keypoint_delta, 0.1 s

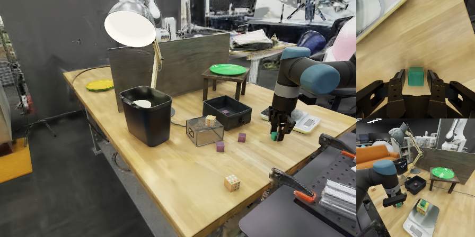R 354 440 670, 0 100 -1, 12 -1 -99, 38. Camera 466, -1 48 87, 100 2 0

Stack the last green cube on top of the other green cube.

R499494499505500464496501540
